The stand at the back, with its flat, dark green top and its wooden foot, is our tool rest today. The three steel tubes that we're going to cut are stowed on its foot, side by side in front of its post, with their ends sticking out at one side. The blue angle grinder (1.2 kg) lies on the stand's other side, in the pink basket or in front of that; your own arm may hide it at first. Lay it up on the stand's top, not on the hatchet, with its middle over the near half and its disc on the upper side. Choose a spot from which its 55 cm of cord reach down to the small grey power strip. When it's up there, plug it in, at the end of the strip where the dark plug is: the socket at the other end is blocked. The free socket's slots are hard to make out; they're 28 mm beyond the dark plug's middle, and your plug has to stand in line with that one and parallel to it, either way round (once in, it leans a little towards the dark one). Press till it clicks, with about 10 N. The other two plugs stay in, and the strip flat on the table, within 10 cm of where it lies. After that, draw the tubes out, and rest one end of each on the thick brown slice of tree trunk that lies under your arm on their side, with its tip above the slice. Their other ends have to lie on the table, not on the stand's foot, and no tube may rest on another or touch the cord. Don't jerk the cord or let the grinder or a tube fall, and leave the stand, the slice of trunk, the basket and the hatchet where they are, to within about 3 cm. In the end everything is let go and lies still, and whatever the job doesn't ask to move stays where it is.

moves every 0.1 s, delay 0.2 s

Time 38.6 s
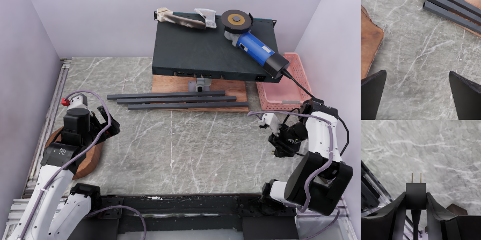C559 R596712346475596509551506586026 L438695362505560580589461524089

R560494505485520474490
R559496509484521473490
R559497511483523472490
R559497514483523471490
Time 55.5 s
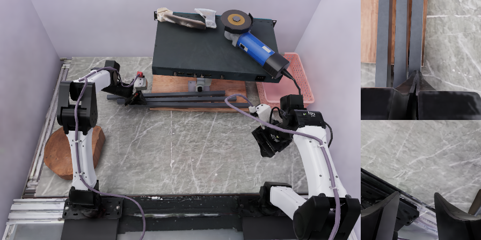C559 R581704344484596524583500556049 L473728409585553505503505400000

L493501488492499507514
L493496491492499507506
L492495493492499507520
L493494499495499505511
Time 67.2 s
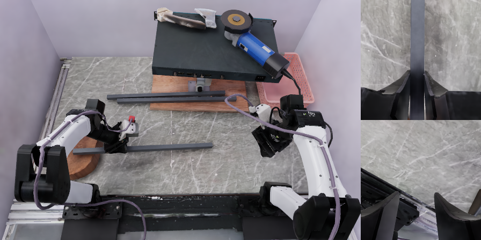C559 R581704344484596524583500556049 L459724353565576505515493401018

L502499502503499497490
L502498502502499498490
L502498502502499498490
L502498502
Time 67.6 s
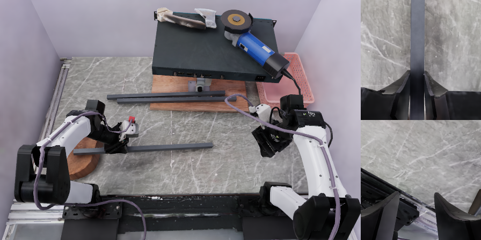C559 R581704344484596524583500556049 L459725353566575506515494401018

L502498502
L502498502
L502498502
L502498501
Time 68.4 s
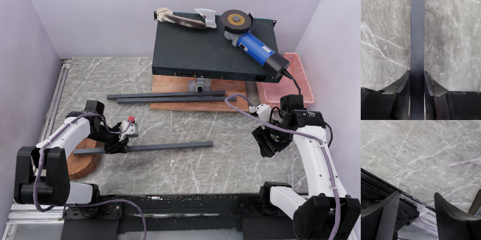C559 R581704344484596524583500556049 L459725353566575507516495401018

L502498500
L501498500
L501498499
L501498499
L501498499
L501498499
L501498499
L501500499
L501502499
L501502500500501500519
L500502499500501500519
L500502499500501500518
L495505500500500504500
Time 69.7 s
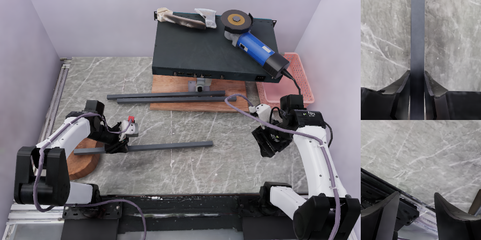C559 R581704344484596524583500556049 L460724353568573507516495401026

L492508500500499506500
L490509500500499507500
L490509500500499508500
L490509499499499507500
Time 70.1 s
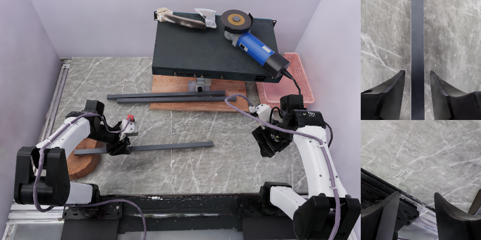C559 R581704344484596524583500556049 L462723353572569507515495401036

L490509499499499507500
L491496499499499506500
L493484499499499505500
L495470499499499503500
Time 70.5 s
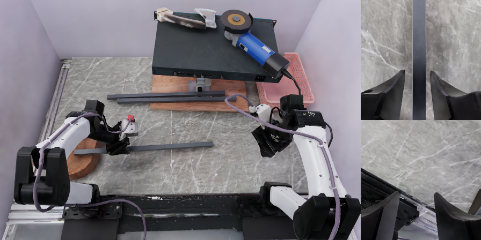C559 R581704344484596524583500556049 L460724354569572508515496401036

L497457502
L500464509
L501476511498501499500
L505495526497502497500
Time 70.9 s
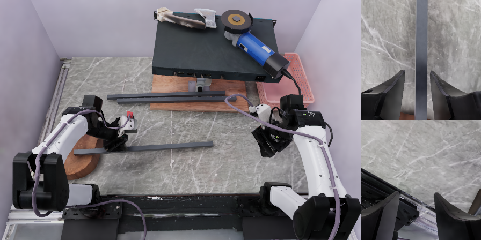C559 R581704344484596524583500556049 L460716355568573509516498401036

L509507540496504494500
L514514561499505490500
L518514577503507486500
L521512586507507484500
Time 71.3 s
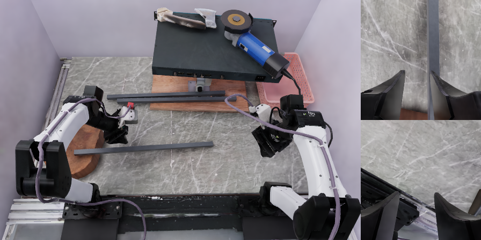C559 R581704344484596524583500556049 L460717364568573504513493401036

L523510589508507483500
L523507584507506485495
L522504580505505487495
L521501571504503490500
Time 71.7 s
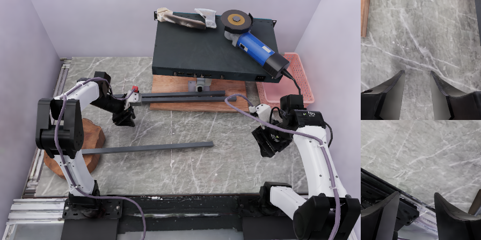C559 R581704344484596524583500556049 L465724389576565502507495400035

L521499561501503492500
L519500542498502493500
L518502530496502494500
L515507511494501495500
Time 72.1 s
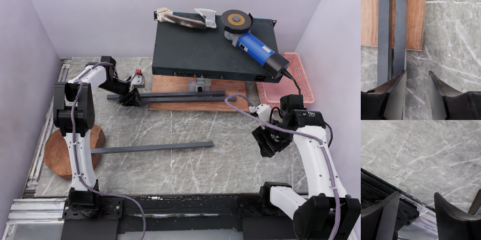C559 R581704344484596524583500556049 L468725413578562506505503400032

L512509502494501495500
L510506496494500495500
L509502496495500495500
L509501496495500495500
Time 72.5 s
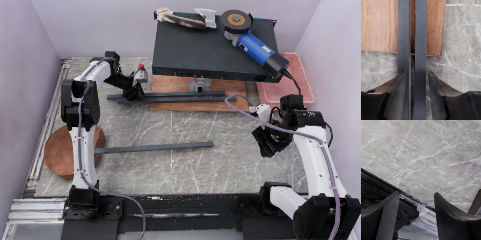C559 R581704344484596524583500556049 L470728417579562505504502400032

L509501496495500495500
L509501497495500495500
L509501497495500495500
L508501497496501496500
L506499498497501497500
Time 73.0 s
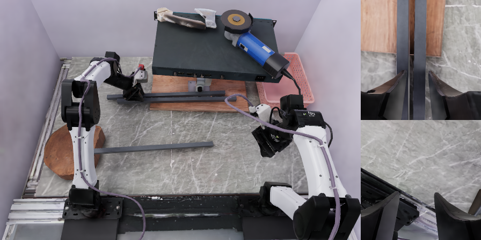C559 R581704344484596524583500556049 L470728417580560504505500400032

L504496499
L501496500
hold
hold
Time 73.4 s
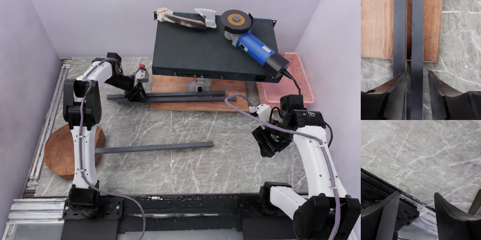C559 R581704344484596524583500556049 L472728416581558501504497400032

hold
hold
hold
hold
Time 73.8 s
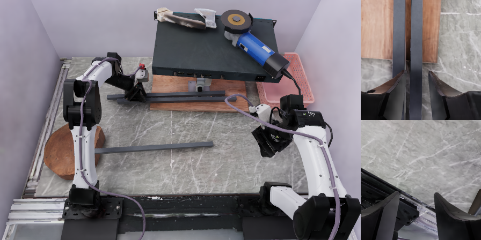C559 R581704344484596524583500556049 L472728416582558501504497400032

L499503501
L499504500
L500506500
L500508499
L500510499
L499512499
L499515498
L499518496
L499520493
L499521492
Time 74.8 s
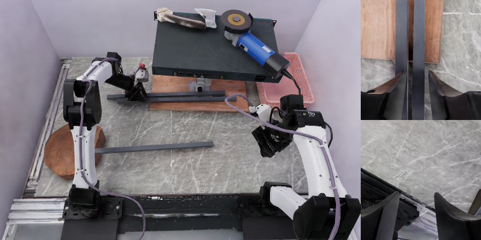C559 R581704344484596524583500556049 L472728417582558502504498400032

L499519492
L497519492498499503500
L495519491498499505500
L494519490497499506500
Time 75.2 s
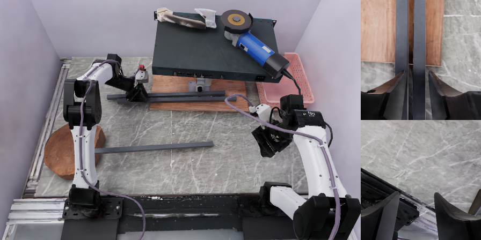C559 R581704344484596524583500556049 L473729417584554503503500400032

L493519490497499506500
L493519490496499507500
L493519490496499507500
L493519490496499507500
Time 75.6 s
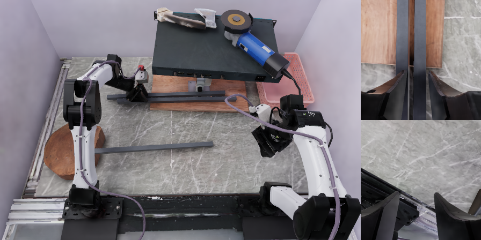C559 R581704344484596524583500556049 L474729417585553503503501400032

L493519490496499507500
L493519490496499507500
L493519490496499507500
L493519490496499507500
L493518490495499507500
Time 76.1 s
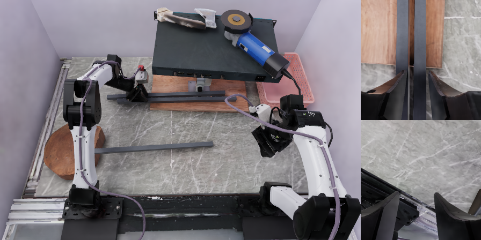C559 R581704344484596524583500556049 L474729417585553503503501400032

L493518490495499507500
L493518490495499507500
L493516489495499507500
L493513487495499507500
L493511486495499507500
L493509485495499507500
L493511485495499507500
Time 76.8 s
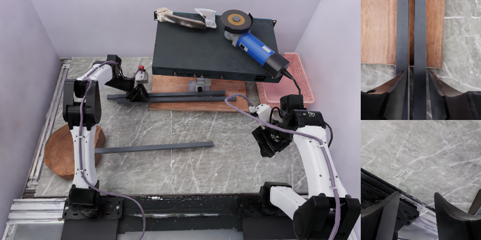C559 R581704344484596524583500556049 L474729417585553504503502400032

L493513485495499507500
L493516487495499507500
L494518488495499507500
L494518488494499507500
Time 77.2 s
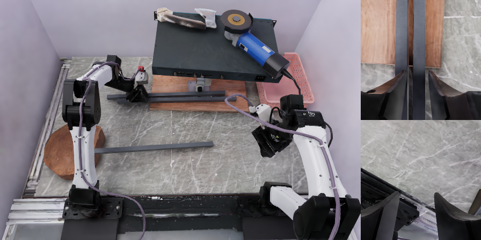C559 R581704344484596524583500556049 L474729417585553504503503400032

L494518487494499507500
L493518487494499507500
L493518487494499507500
L493518487494499507500
L493518486494499507500
L493518487494499507500
L493518487494499507500
L494518487494499507500
L493518487493499507500
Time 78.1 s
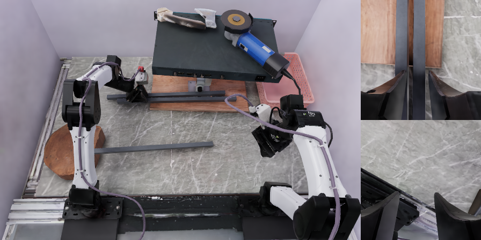C559 R581704344484596524583500556049 L474729417585553505503503400032

L493512489493499507500
L493507491493499507500
L493501494494499507500
L493495496494499507500
L495495499496499505500
L497496501498499504500
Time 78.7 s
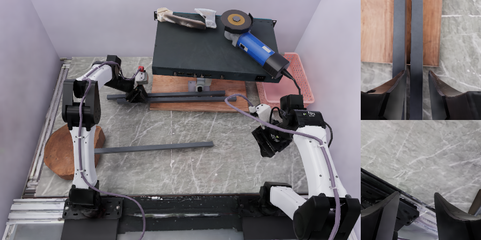C559 R581704344484596524583500556049 L473729415584555503504500400032

L497500500499499503500
L498503500
L498503501
L498502501
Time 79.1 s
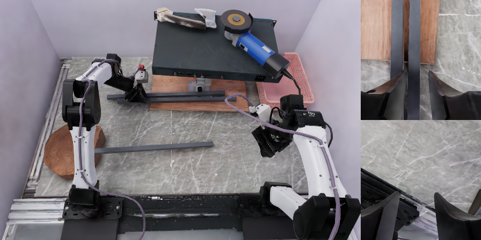C559 R581704344484596524583500556049 L472728415582557502504497400032

L498502501
L498502501
L498502501
L499502501
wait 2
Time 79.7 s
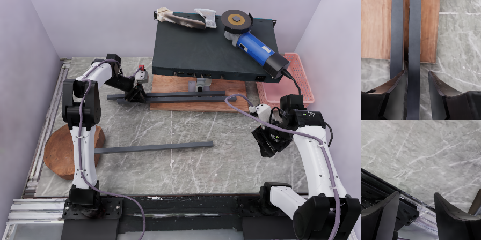C559 R581704344484596524583500556049 L472728415582558502504497400032

hold
hold
hold
L500501502
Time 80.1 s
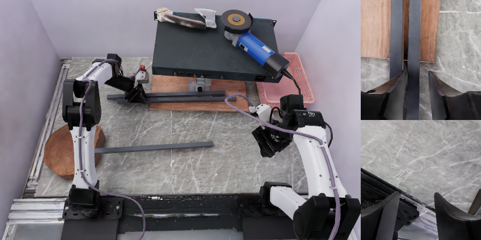C559 R581704344484596524583500556049 L472729415581559502505497400032

L500502502
L500504501
L500506501
L500507500
L499509499
L500512498
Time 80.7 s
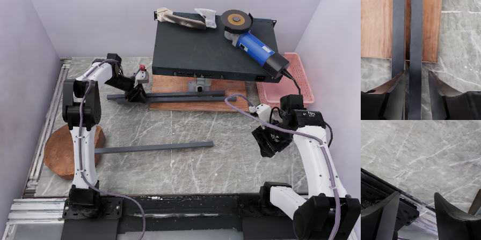C559 R581704344484596524583500556049 L472729416581558503505498400032

L500514496
L500516494
L499518492
L498518491497500501500
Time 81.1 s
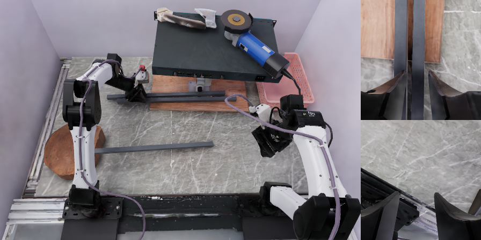C559 R581704344484596524583500556049 L472729417582558504504500400031

L497518490496500502500
L496518489495500503500
L496518489495500503500
L496518489495500503500
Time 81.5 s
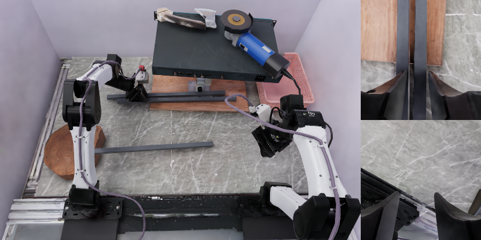C559 R581704344484596524583500556049 L473729417583556505504502400031

L496518489495500503500
L496518489495500503500
L496518489495500503500
L496512490495500503500
L496507492495500503500
L496502493495500503500
L496496494495500503500
L496495496496500503500
L497495497497500503500
L498498498
L499500498
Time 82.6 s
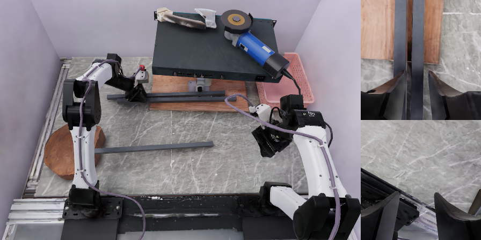C559 R581704344484596524583500556049 L472728416582557503505499400031

hold
hold
hold
hold
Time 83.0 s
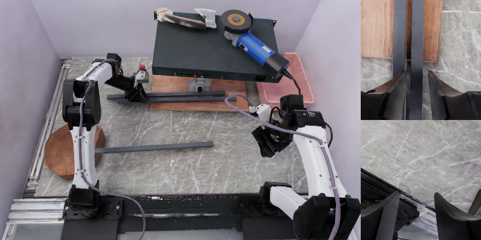C559 R581704344484596524583500556049 L472729416581559503505498400031

hold
hold
hold
hold
hold
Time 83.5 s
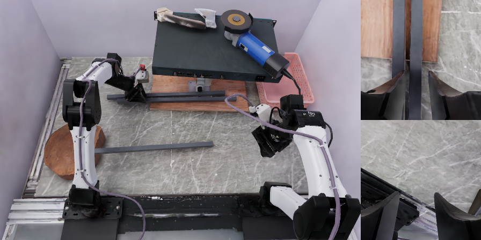C559 R581704344484596524583500556049 L472728416581559502505498400031

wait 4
L500501500
L500502500
L500503500499500499500
L500505499
L500507499
L500506499498500500500
L500507499
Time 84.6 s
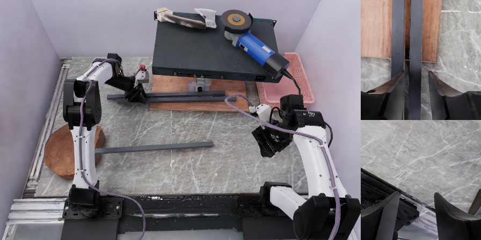C559 R581704344484596524583500556049 L472729415581559502505496400031

L499508498
L500509498498500500500
L500509498
L500509498498500500500
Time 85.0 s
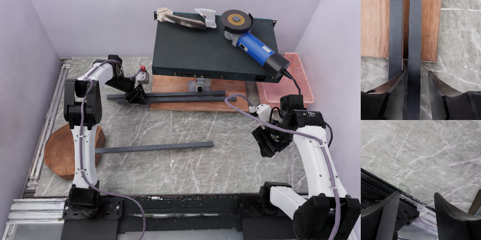C559 R581704344484596524583500556049 L472731415581559501505495400031

L499508498
L500506499
L499504499
L500504499
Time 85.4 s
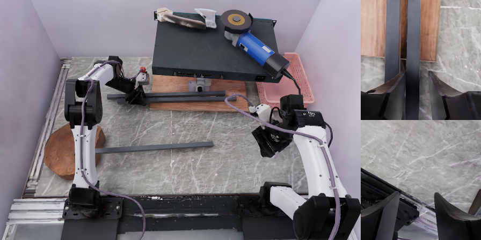C559 R581704344484596524583500556049 L472733415581559500505493400031

L499504499
L499504499
L500504499
L500504499
L499503499
L499503499
L500502499
L500502499
hold
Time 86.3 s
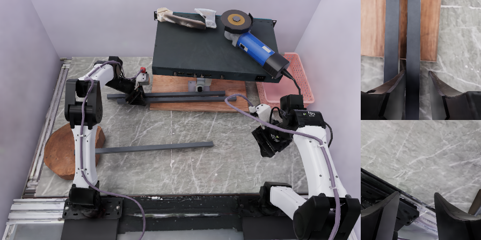C559 R581704344484596524583500556049 L472733415581559500505493400031

hold
hold
L500500499499500500495
L500500499499500499495
hold
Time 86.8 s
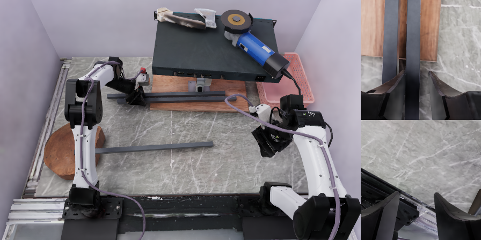C559 R581704344484596524583500556049 L472734415581559500504494400031

L500499498
L501499498
L501498498
L501498498499500500474
L501498498499500500474
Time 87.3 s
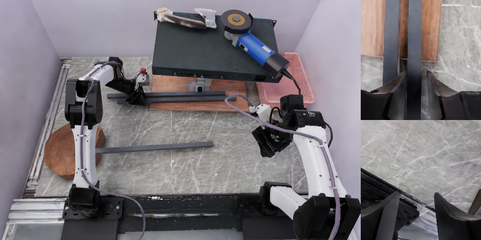C559 R581704344484596524583500556049 L472734415581559500504494400027

L501498499499500500483
L500498500500500500482
L500498500500500500482
hold
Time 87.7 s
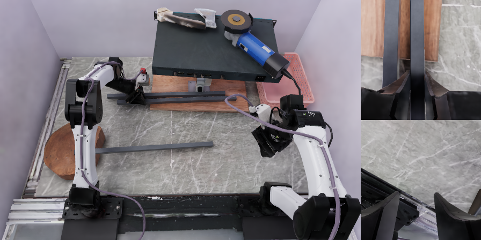C559 R581704344484596524583500556049 L472734415581559500504494400019

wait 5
L491495496501500500490
L483491492502501501490
L476484484503501503490
L470478476503500504490
L472467463503498508490
L477456457504497511490
L483447453506497513490
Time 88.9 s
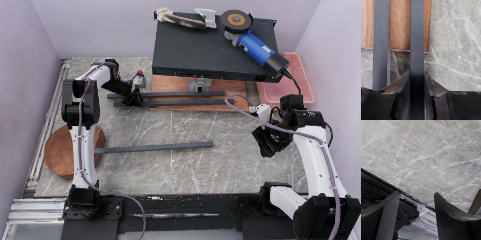C559 R581704344484596524583500556049 L466734408580560498504490401018

L485443452507497514490
L481453447506496511490
L478464443504495508490
L473476441503495506490
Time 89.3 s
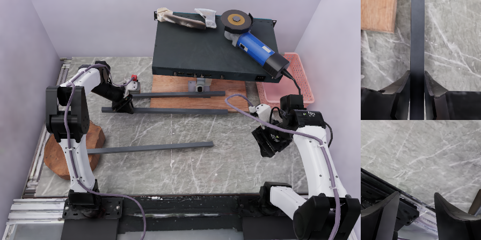C559 R581704344484596524583500556049 L460723394572569500507493401018

L469482441502495505490
L467486447503495504490
L469488450504497504490
L476496460505498503490
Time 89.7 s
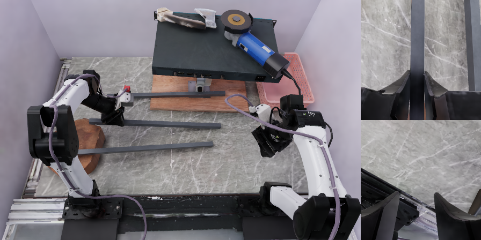C559 R581704344484596524583500556049 L453716375567574502513491401018

L483502469505500502490
L491512482504501500490
L495519492504502499490
L498521497504502499490
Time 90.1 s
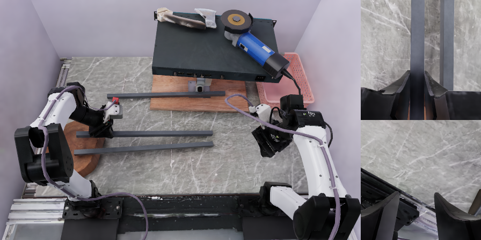C559 R581704344484596524583500556049 L445716362566575505517492402018

L498520501505502499490
L499514503505501499490
L499510503504501500490
L499506503504501500490
